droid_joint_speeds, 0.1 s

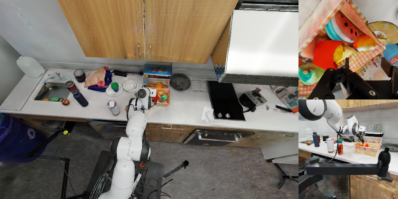R joints 8 46 3 -77 -15 162 54, 875 158 317, 63 7 -77, 38 84 39, 68. Camera 188 -96 1340, 49 18 -85, 36 -93 1

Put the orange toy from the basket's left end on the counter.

[0.01, 0.00, 0.00, -0.01, 0.00, 0.00, 0.01, 0.22]
